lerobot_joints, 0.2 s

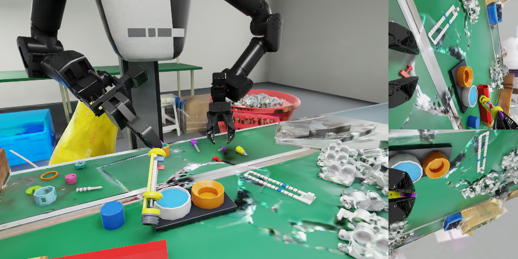R joints 35 -20 14 -126 55 2 20, 352 -89 147, 78 44 -44, 58 -28 77, 6. L joints -2 65 -86 -108 29 -27 42, 220 159 59, 77 -42 -48, -50 -87 -4, 38. Camera 835 -222 366, -85 39 -34, 42 91 -2
{"right_j1.pos": 35.0, "right_j2.pos": -19.5, "right_j3.pos": 13.8, "right_j4.pos": -125.7, "right_j5.pos": 55.0, "right_j6.pos": 2.4, "right_j7.pos": 19.9, "right_grip.pos": 7, "left_j1.pos": -2.5, "left_j2.pos": 65.4, "left_j3.pos": -86.1, "left_j4.pos": -108.1, "left_j5.pos": 28.7, "left_j6.pos": -26.8, "left_j7.pos": 42.3, "left_grip.pos": 41}

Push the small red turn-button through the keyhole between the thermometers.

{"right_j1.pos": 34.6, "right_j2.pos": -21.1, "right_j3.pos": 15.0, "right_j4.pos": -126.0, "right_j5.pos": 54.4, "right_j6.pos": 4.0, "right_j7.pos": 19.0, "right_grip.pos": 0, "left_j1.pos": 0.1, "left_j2.pos": 61.0, "left_j3.pos": -85.1, "left_j4.pos": -105.9, "left_j5.pos": 31.6, "left_j6.pos": -30.2, "left_j7.pos": 48.0, "left_grip.pos": 41}
